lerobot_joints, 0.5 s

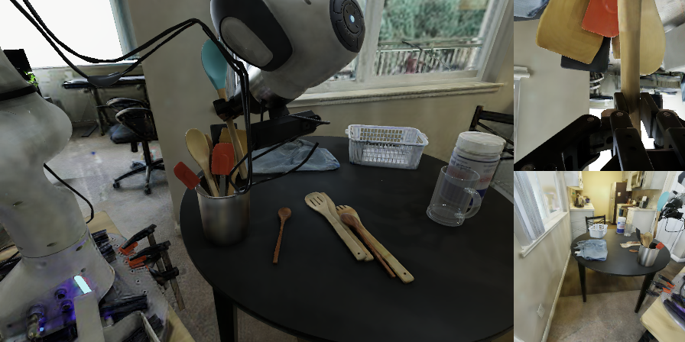R joints -34 -7 -10 -132 44 82 -137, 375 -86 337, 10 86 -51, -99 11 0, 17. Camera 37 -572 505, 57 68 -47, 75 -66 -3
{"j1.pos": -33.6, "j2.pos": -7.4, "j3.pos": -9.6, "j4.pos": -131.9, "j5.pos": 43.9, "j6.pos": 82.1, "j7.pos": -136.6, "grip.pos": 19}

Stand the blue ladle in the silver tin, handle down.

{"j1.pos": -34.4, "j2.pos": 1.3, "j3.pos": -12.4, "j4.pos": -136.0, "j5.pos": 49.0, "j6.pos": 79.3, "j7.pos": -150.6, "grip.pos": 1}
